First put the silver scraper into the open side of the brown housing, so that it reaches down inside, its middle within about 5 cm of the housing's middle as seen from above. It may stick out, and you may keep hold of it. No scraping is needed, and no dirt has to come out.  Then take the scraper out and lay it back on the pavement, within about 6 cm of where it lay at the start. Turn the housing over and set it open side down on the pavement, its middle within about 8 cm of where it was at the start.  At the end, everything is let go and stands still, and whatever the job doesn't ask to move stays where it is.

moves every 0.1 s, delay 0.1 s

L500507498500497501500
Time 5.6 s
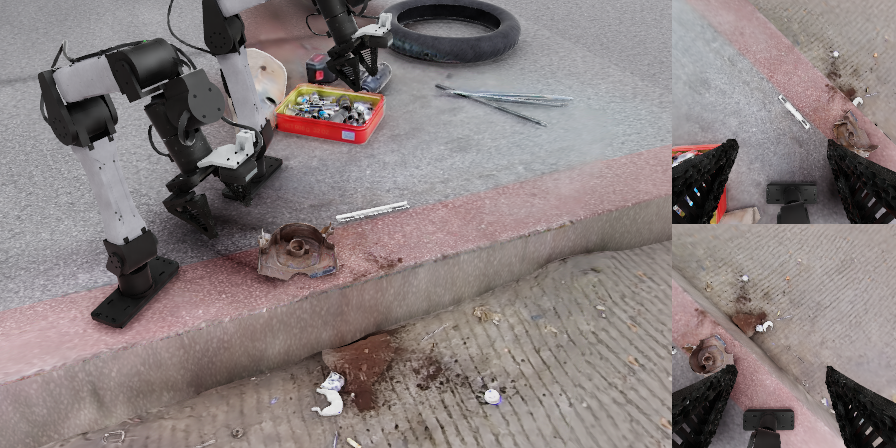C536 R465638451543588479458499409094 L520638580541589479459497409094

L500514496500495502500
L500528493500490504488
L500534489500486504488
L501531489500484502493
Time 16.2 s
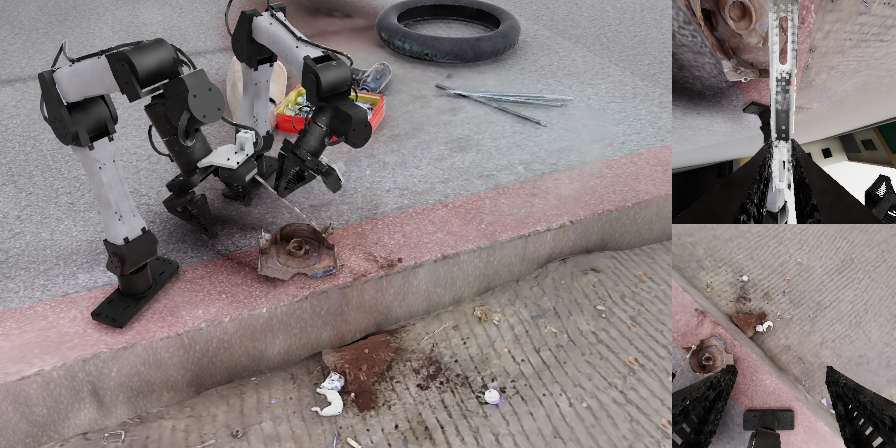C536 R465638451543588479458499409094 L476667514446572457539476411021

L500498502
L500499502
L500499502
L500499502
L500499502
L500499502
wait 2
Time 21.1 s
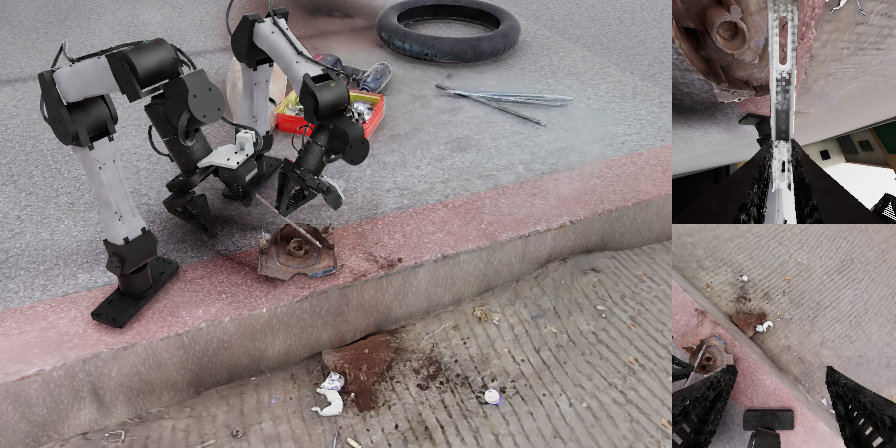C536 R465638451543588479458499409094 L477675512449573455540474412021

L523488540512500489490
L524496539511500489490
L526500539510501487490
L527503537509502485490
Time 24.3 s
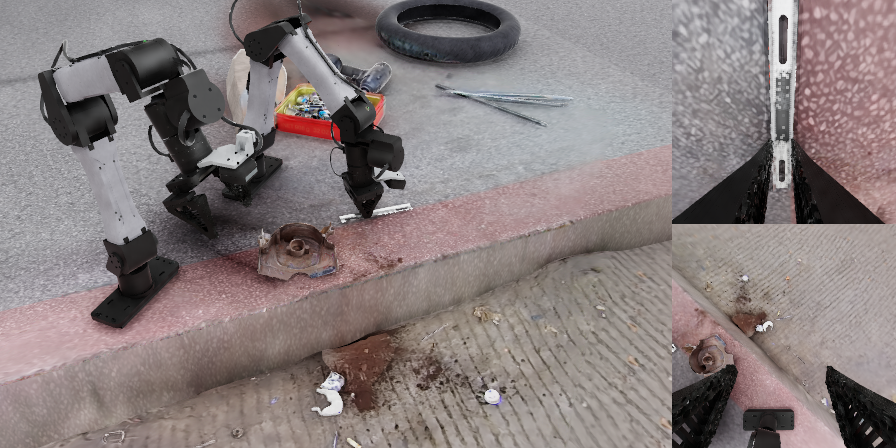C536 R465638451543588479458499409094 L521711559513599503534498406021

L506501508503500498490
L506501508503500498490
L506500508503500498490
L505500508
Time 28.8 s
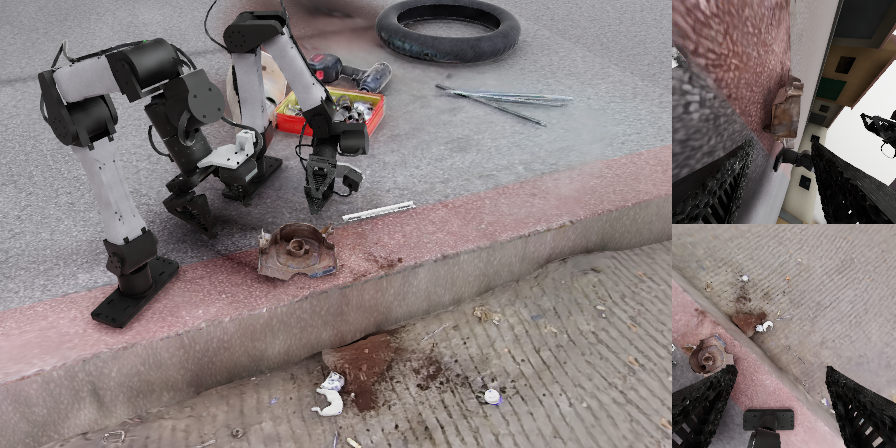C536 R465638451543588479458499409094 L492698548486534407508407464062

L496492488491502502500
L497493489491502502500
L497493489491502502500
L496493490492503502500
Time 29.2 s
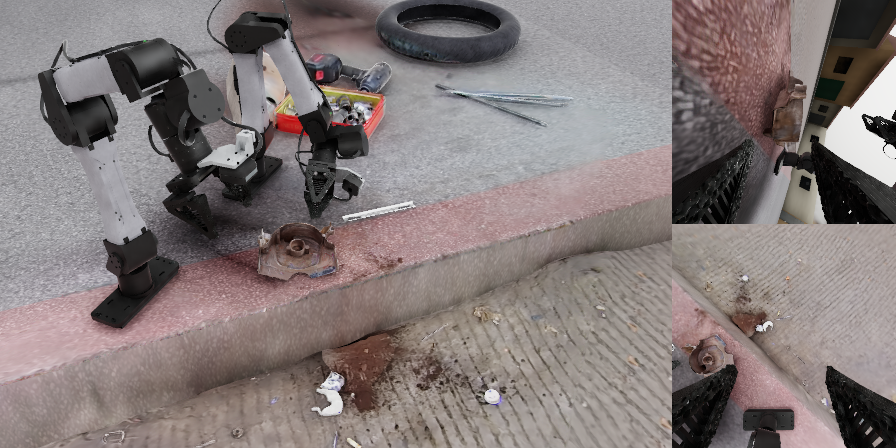C536 R465638451543588479458499409094 L492700546487533407508406466062

L496490492492503502500
L496488493492503502500
L495488494492503502500
L494488494493503502500
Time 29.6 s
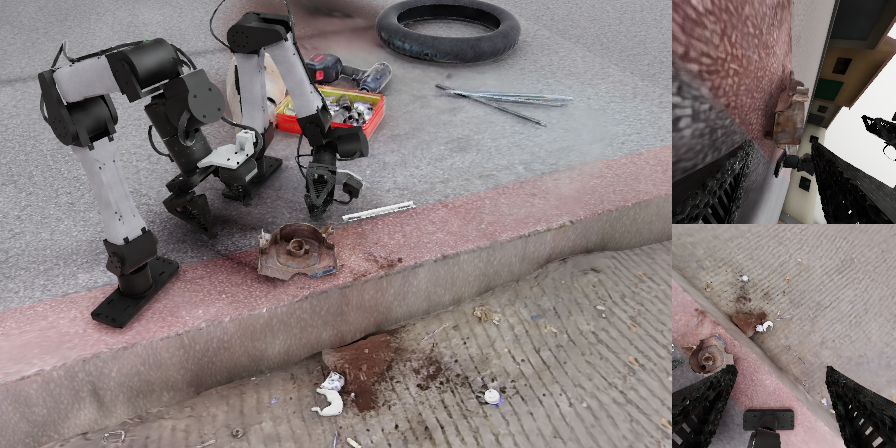C536 R465638451543588479458499409094 L493700545488533406508406466062

L493489494493504502500
L494489495493503502500
L496491497495502502500
L498494498496502501500
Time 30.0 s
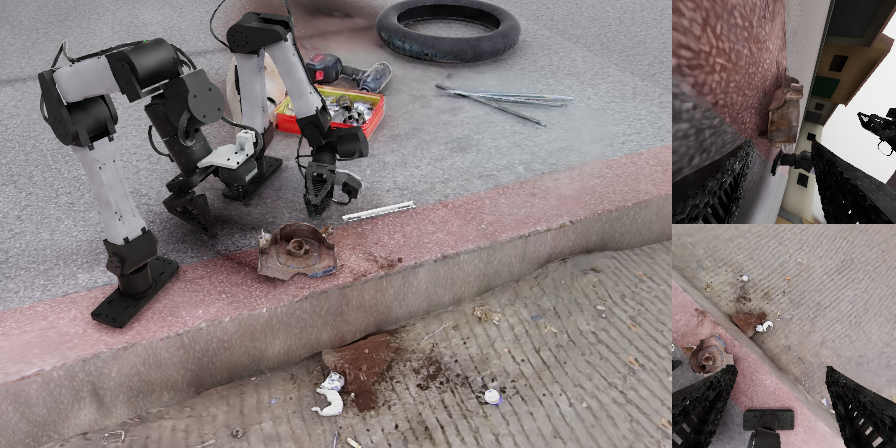C536 R465638451543588479458499409094 L492699544486529405508405470062

L498497499
hold
hold
hold
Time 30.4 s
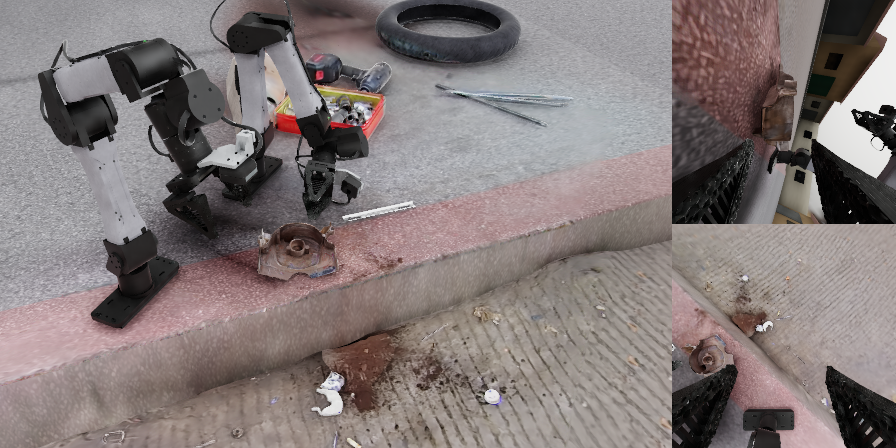C536 R465638451543588479458499409094 L491697544485526405509404473062

hold
hold
hold
hold
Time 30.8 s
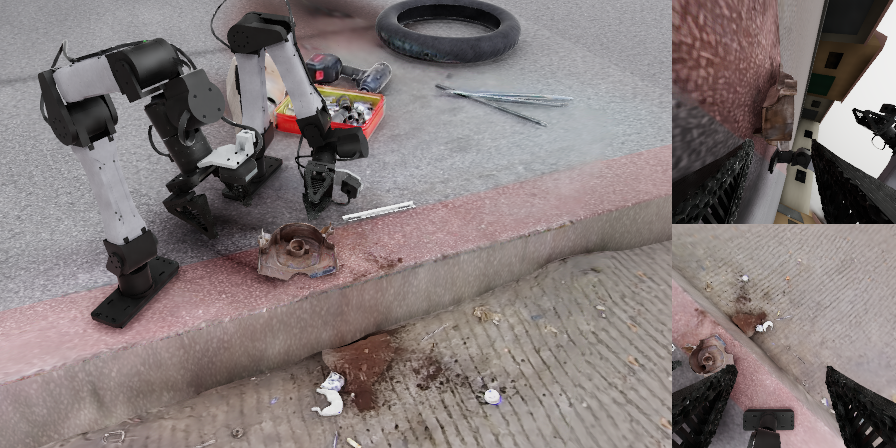C536 R465638451543588479458499409094 L491697544484526405508404473062

L501501498
L501502496
L501504490
L501507486502500500500
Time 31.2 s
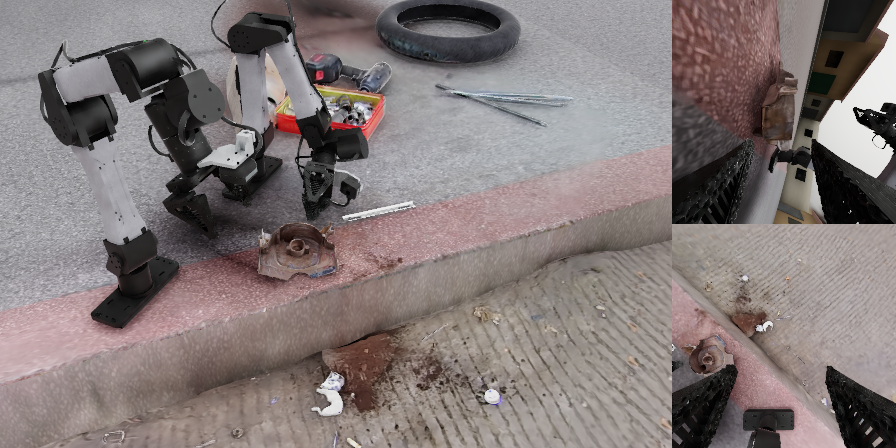C536 R465638451543588479458499409094 L491697543483525405508404473062

L500511482
L502513479503498499500
L505513478503496498500
L508510479502495497500
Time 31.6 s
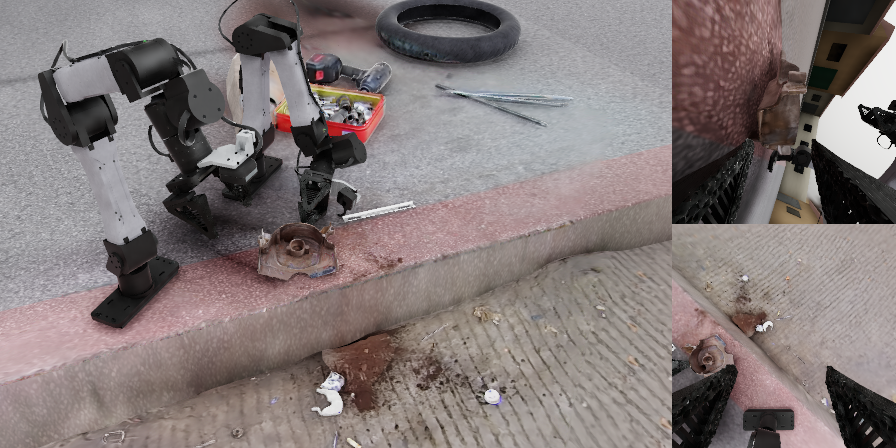C536 R465638451543588479458499409094 L487700537477525406509404472062

L511507482502494496500
L512505485501493495500
L511503488501493495500
L509503490501493496500
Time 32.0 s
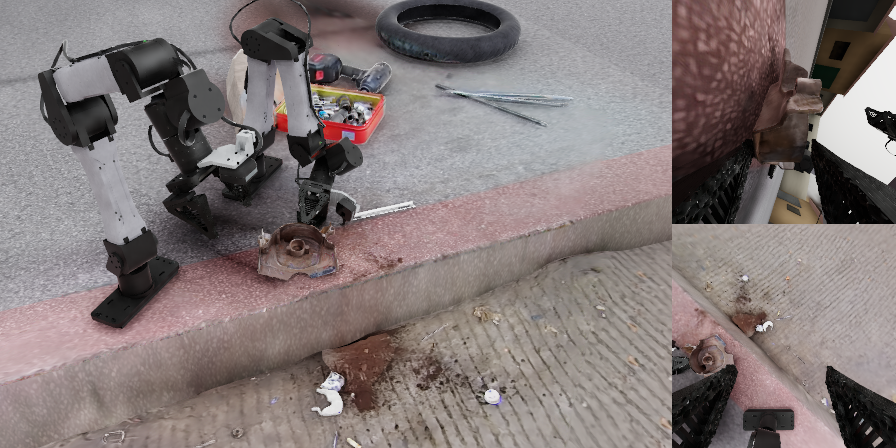C536 R465638451543588479458499409094 L487703531476526406509405471062

L509503491501494496500
L508503493501494497500
L508504493501494497500
L508503493501494497500
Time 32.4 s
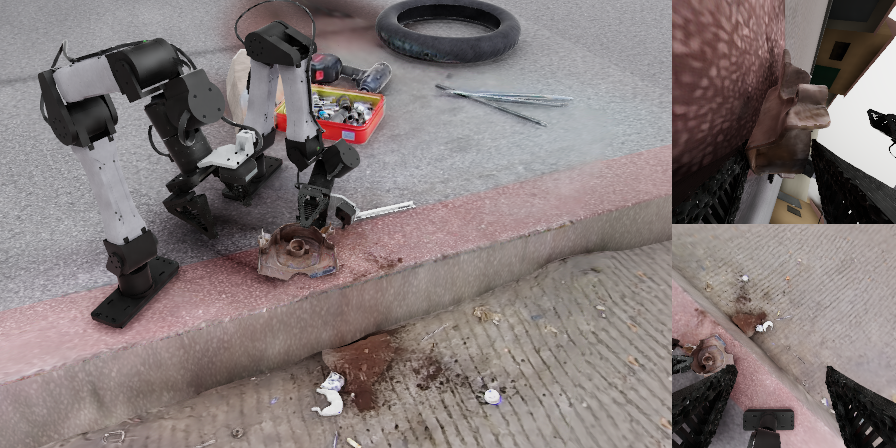C536 R465638451543588479458499409094 L487703529477526406509405471062

L508503495501494497500
L509501497501494496500
L510501499501494496500
L509501499501494497500
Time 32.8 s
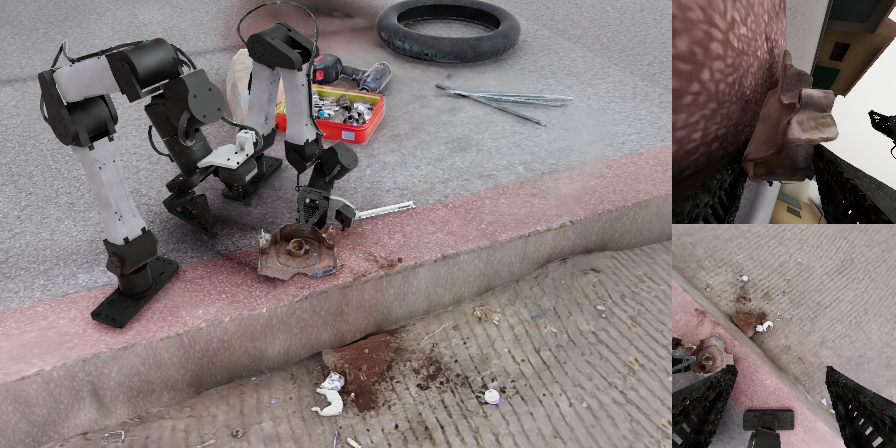C536 R465638451543588479458499409094 L487704527477527406509405471062

L508501499501494497500
L508501499501495497500
L506501500500496497500
L505500500500497498500
